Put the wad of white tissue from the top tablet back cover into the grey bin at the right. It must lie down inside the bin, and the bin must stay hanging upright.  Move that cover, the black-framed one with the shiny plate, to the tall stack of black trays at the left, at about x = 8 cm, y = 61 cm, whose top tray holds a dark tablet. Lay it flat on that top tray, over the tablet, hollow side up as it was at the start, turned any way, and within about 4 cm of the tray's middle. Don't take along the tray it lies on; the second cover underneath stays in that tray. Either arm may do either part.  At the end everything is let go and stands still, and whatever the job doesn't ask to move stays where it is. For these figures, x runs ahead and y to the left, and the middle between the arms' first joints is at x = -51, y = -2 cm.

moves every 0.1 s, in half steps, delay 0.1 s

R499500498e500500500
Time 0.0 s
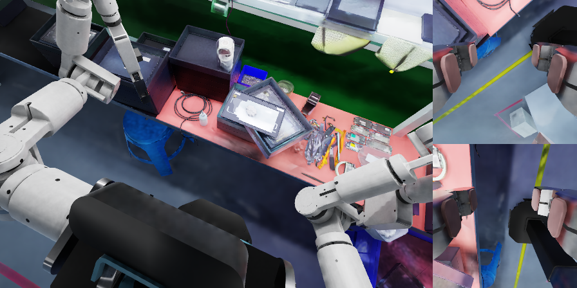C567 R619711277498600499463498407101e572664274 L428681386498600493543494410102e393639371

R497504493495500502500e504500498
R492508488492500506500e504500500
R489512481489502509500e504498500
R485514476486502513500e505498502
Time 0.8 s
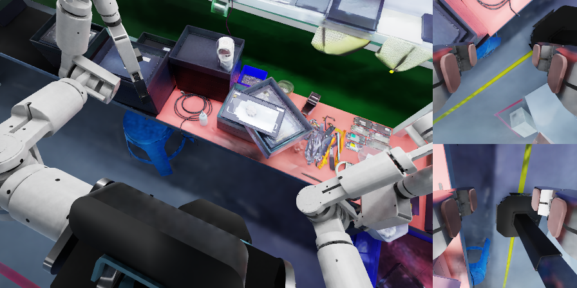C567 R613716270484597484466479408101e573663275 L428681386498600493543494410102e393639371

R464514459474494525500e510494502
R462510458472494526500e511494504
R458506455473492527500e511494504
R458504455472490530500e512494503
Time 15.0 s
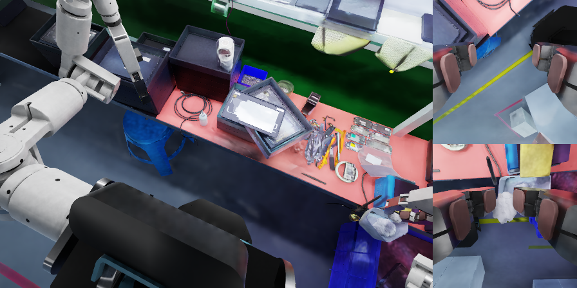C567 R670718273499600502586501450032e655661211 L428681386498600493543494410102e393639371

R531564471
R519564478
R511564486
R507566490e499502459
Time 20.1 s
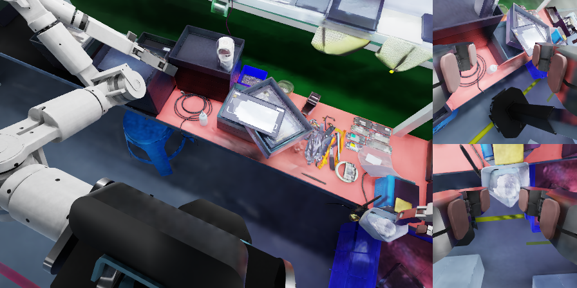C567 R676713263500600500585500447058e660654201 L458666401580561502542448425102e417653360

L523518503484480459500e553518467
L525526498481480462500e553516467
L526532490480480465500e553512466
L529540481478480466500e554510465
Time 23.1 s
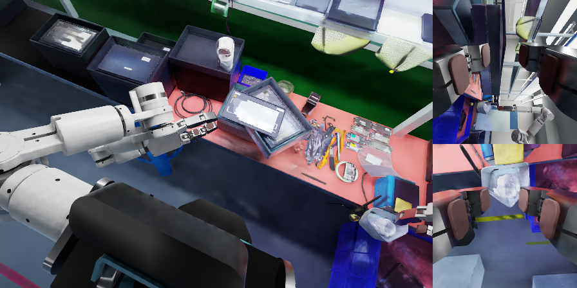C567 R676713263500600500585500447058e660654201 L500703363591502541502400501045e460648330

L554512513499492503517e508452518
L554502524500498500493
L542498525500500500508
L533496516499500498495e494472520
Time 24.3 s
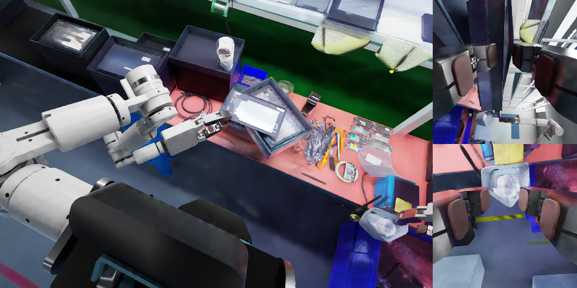C567 R676713263500600500585500447058e660654201 L515705368589504546503400502039e462636334

L500500500500500500507
hold
hold
L500500500500500500509
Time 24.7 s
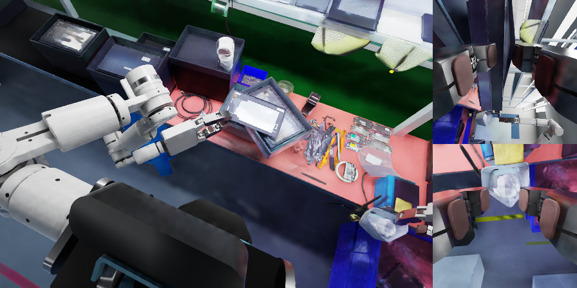C567 R676713263500600500585500447058e660654201 L515705368589504546503400502046e462636334

hold
hold
L500500500500500500507
hold
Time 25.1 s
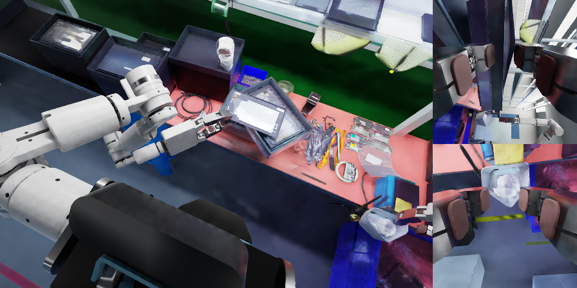C567 R676713263500600500585500447058e660654201 L515705368589504546503400502046e462636334

hold
hold
L500500500500500500507
hold
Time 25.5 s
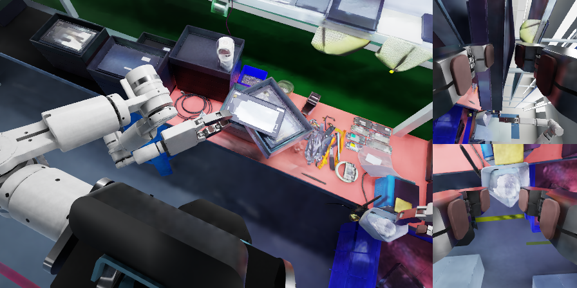C567 R676713263500600500585500447058e660654201 L515705368589504546503400502044e462636334

hold
L500500500500500500508
hold
hold
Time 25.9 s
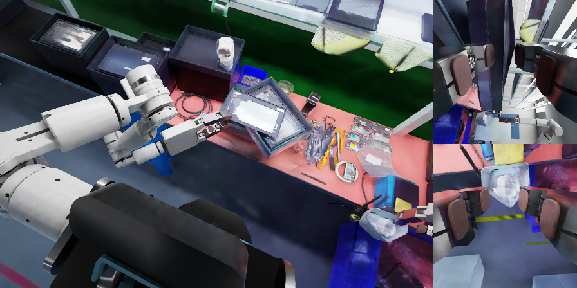C567 R676713263500600500585500447058e660654201 L515705368589504546503400502037e462636334

hold
L500500500500500500505
L500500500500500500463
L500500500500500500466
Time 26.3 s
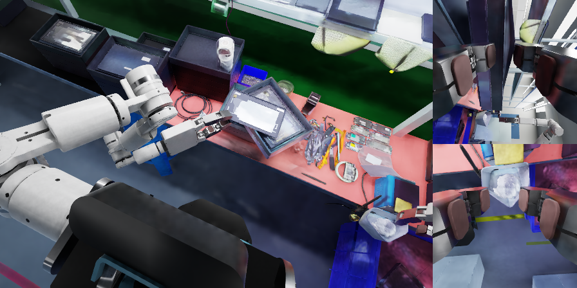C567 R676713263500600500585500447058e660654201 L515705368589504546503400502029e462636334

hold
hold
L500500500500500500507
hold
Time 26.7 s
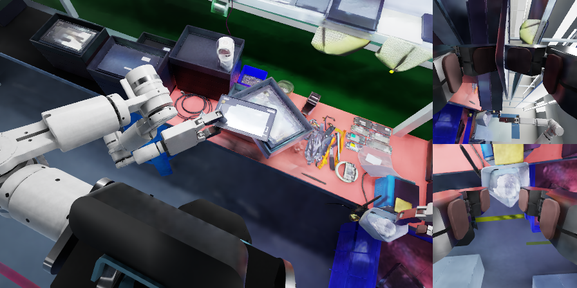C567 R676713263500600500585500447058e660654201 L515705368589504546504400501005e462636334

hold
hold
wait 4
L480490509
L462478517
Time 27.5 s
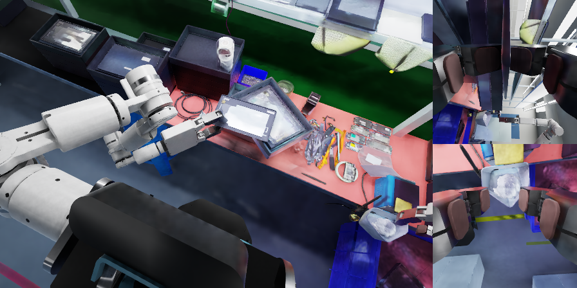C567 R676713263500600500585500447058e660654201 L514705368589504545503400502004e461636335

L437468530e454490558
L420460538e440488571
L399460558499496503500
L388466563498496505500
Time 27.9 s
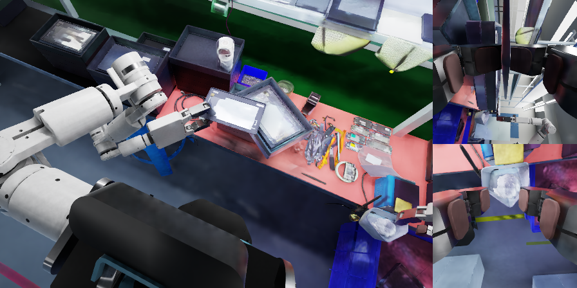C567 R676713263500600500585500447058e660654201 L500698374589504545504400503004e453634345

L383468567499494507500
L383470567497494508500
L382472568496496506500
L382472568499496507500
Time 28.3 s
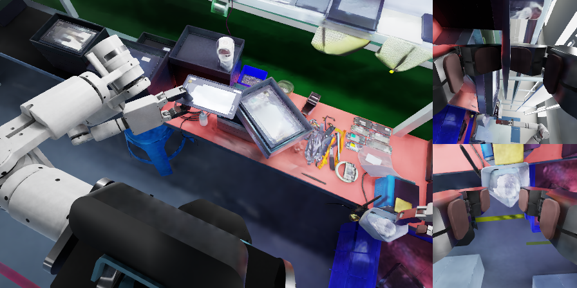C567 R676713263500600500585500447058e660654201 L473691389587511548508401507004e438631357

L383472566499496507500
L384474565497496508500
L381476566497496508500
L383478566499496507500
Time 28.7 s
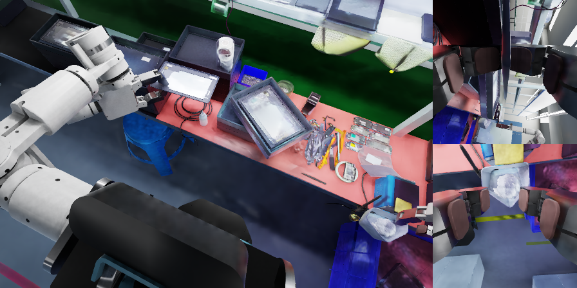C567 R676713263500600500585500447058e660654201 L448686403585516550513401510004e426631363

L382482564500500504500
L380486565502504504500
L373488570503504507500
L500500500500500500500
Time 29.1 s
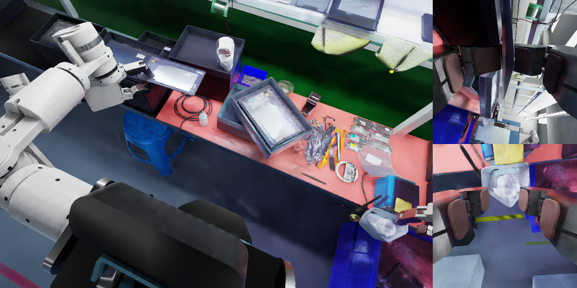C567 R676713263500600500585500447058e660654201 L436683410586517549513402513004e418631366

L500500500500500500500
L485508505495506498500
L484502507
L500500500
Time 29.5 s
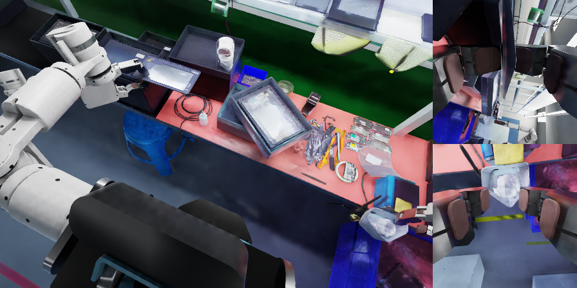C567 R676713263500600500585500447058e660654201 L435685409587518547512402515004e413632367

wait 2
L499484503505504502500
L499468507508508503500
L475464522509508505500
L451466537509508505500
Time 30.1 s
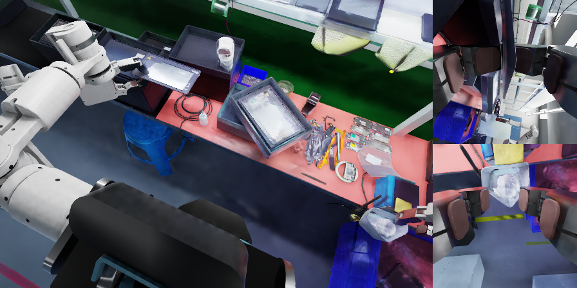C567 R676713263500600500585500447058e660654201 L434681410588518544514402512004e411631368

L427480548506506504500
L410494553
L403500557499502503500e408524504
L404500556e406530496
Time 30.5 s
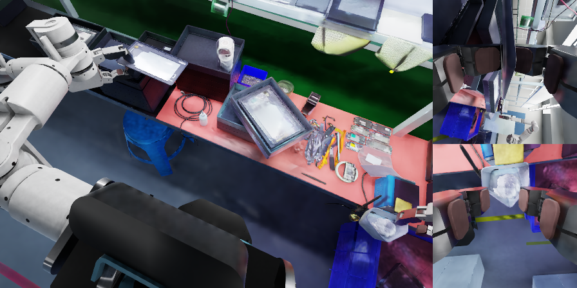C567 R676713263500600500585500447058e660654201 L419677421589518541516402508004e397631370

L405506553499504503500
L404502554
L404500554501502502500
L404500554499504503500e375514466
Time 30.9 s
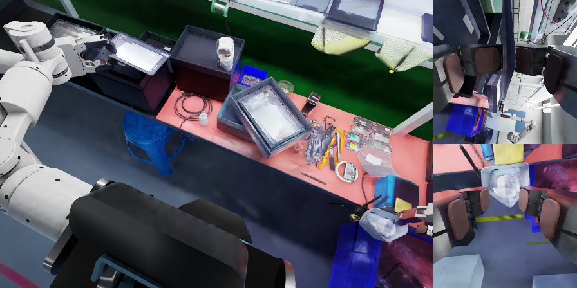C567 R676713263500600500585500447058e660654201 L399677434590519540517402508004e375633368

L405502551e357508450
L405512547
L436524529493502514500
L465538505487502525500e475468494
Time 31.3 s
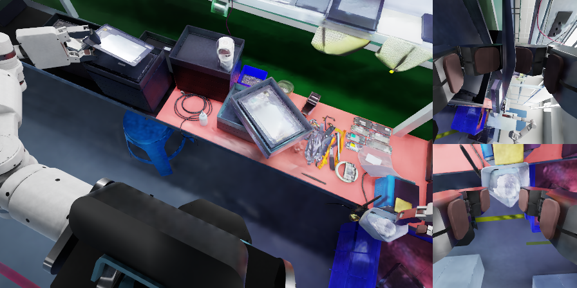C567 R676713263500600500585500447058e660654201 L381679445590523538521403510004e348632359

L489528505493502523500
L499524503495500518500
L503512501497500508500
L503502503
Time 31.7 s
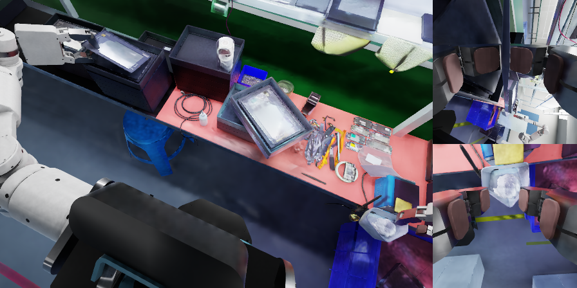C567 R676713263500600500585500447058e660654201 L378685445586538535535407515004e348629360

hold
Le502510499
Le502510499
L497504499
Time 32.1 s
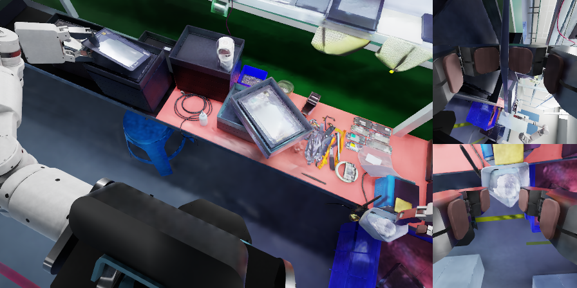C567 R676713263500600500585500447058e660654201 L378684446586537536534407514004e349629360

hold
hold
hold
hold
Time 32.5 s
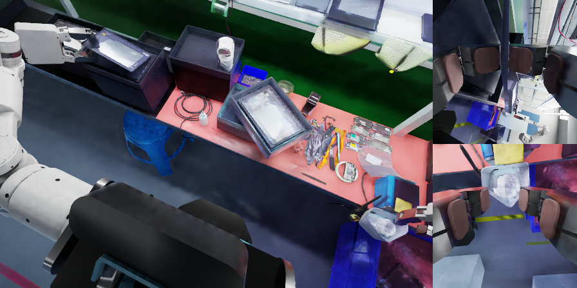C567 R676713263500600500585500447058e660654201 L378684446586537536534407515004e349629360

hold
hold
hold
L494506496496500506511
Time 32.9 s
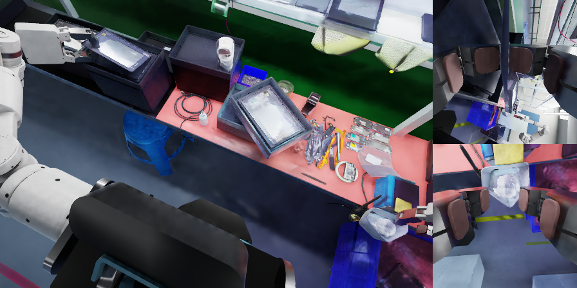C567 R676713263500600500585500447058e660654201 L378684446586537536534407515004e349629360

L487510495494500511511
L479516492492500517526
L474520490490500522524e525516511
L471518489488500532515e538520516
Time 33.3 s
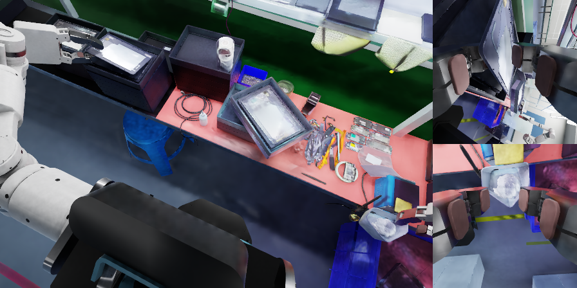C567 R676713263500600500585500447058e660654201 L374687444582547534543412519038e352629362

L468524483485500540508
L467512486485500540500
L463506486485500540507
L452502482487500534500e503500503
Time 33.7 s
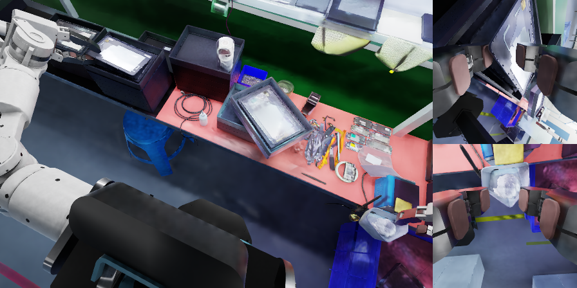C567 R676713263500600500585500447058e660654201 L367691441565571527565430529049e359630365

L449498479488500527500e482504495
L430468470492500517505
L423430469498500505506
L434428475
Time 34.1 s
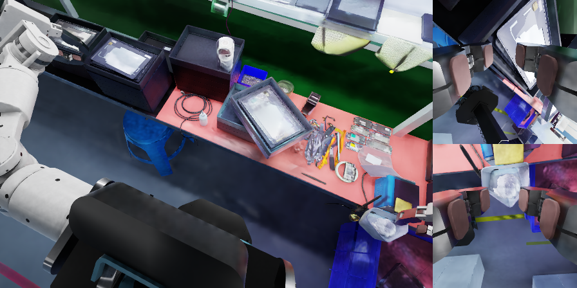C567 R676713263500600500585500447058e660654201 L355687436552582521575443533048e356627365

L452442480e438458473
L475468489500500500507e459482481
L484494494
hold
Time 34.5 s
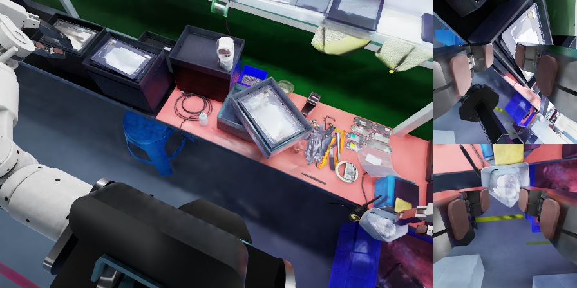C567 R676713263500600500585500447058e660654201 L346676432552582522575443533045e346618361

hold
L500500500500500500507
hold
hold
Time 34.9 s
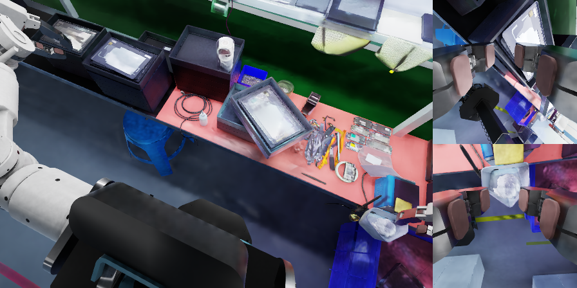C567 R676713263500600500585500447058e660654201 L346677432552582521576443533039e346618361

L500500500500500500509
hold
hold
L500500500500500500505
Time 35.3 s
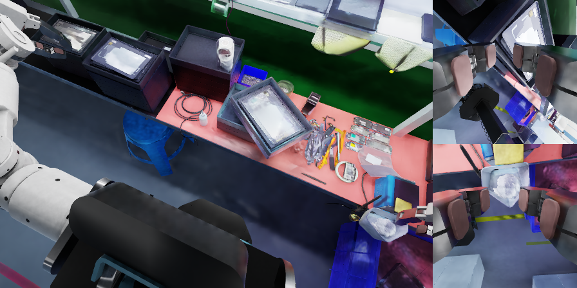C567 R676713263500600500585500447058e660654201 L346677432552582521576443533045e346618361

L500500500500500500505
hold
hold
L500500500500500500508
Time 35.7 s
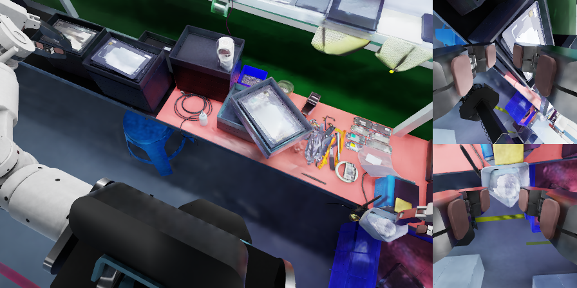C567 R676713263500600500585500447058e660654201 L346677432552582521576443533049e346618361

hold
hold
L500500500500500500506
L500500500500500500505
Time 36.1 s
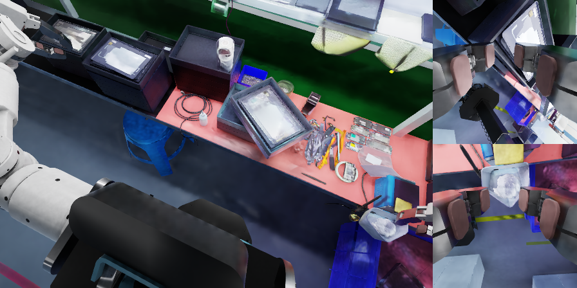C567 R675713263500600500585500447058e660654201 L346677432552582521576443533047e346618361

hold
hold
L500500500500500500508
hold
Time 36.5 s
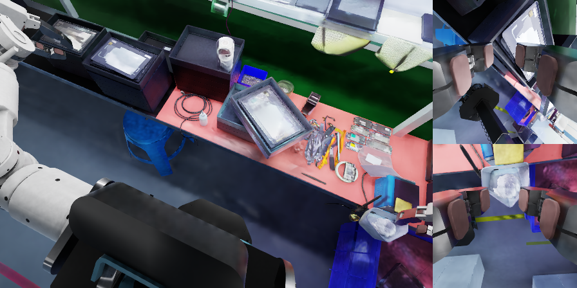C567 R675713263500600500585500447058e660654201 L346677432552582521576443533048e346618361

hold
L501500502500500500507
hold
hold
